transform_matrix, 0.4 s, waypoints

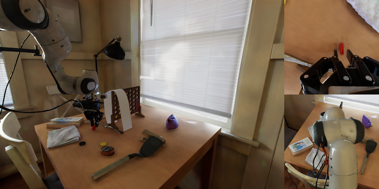R 558 286 35, 1 0 -100, -45 89 0, 30. Camera 184 -509 429, 69 69 -23, 70 -71 0
matrix: -0.895 -0.447 0.006 0.558 -0.447 0.895 -0.002 0.286 -0.005 -0.004 -1.000 0.035; gripper: 0.030

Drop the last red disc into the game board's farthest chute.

matrix: -0.877 -0.480 -0.003 0.553 -0.480 0.877 0.000 0.285 0.002 0.002 -1.000 0.033
